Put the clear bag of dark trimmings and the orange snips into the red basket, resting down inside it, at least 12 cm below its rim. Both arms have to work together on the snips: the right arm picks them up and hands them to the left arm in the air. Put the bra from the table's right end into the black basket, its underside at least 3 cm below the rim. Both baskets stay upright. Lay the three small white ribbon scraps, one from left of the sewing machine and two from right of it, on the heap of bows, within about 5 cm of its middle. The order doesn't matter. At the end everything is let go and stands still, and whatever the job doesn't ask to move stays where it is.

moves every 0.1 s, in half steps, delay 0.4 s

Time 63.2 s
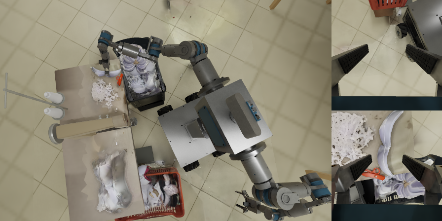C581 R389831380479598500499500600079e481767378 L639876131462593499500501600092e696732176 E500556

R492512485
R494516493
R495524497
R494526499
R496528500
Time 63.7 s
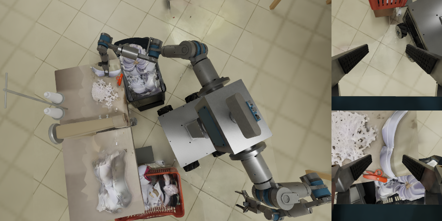C581 R387834378479598500499500600079e481767376 L639876131462593499500501600092e696732176 E500556

R497516501
R496516500
R494524499
R494524499
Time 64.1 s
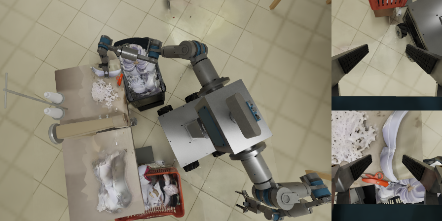C581 R386839377479598500499500600079e480768375 L639876131462593499500501600092e696732176 E500556

R496518500
R496516500
R498508499500500500460
R500502500500500500460
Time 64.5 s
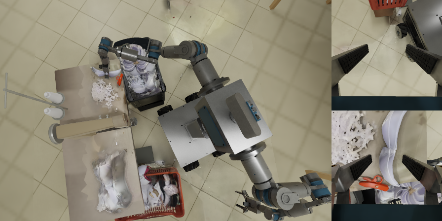C581 R385844377479598500499500600079e480768374 L639876131462593499500501600092e696732176 E500556

R500500500500500500460
R500498500500500500460
R500498500500500500460
R500500500500500500460
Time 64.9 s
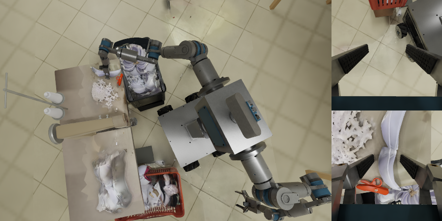C581 R384847377479598500499500600059e480768374 L639876131462593499500501600092e696732176 E500556

R500500500500500500460
R500486500
R500474500
R500470500
